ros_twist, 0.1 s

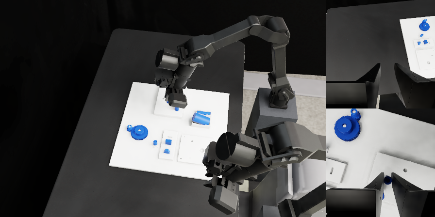R 416 -150 80, 36 9 -93, 23 -97 0, 9. L 265 270 294, 56 -7 -82, -14 -99 -1, 22. Camera 321 694 1096, 8 -61 -79, -99 -13 0

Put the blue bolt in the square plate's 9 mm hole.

right_twist: {linear: {x: -0.243, y: 0.327, z: -0.076}, angular: {x: -0.01, y: -0.03, z: 0.96}}
right_gripper: {position: 0.004}
left_twist: {linear: {x: 0.000, y: 0.000, z: 0.000}, angular: {x: 0.00, y: 0.00, z: 0.00}}
left_gripper: {position: 0.021}
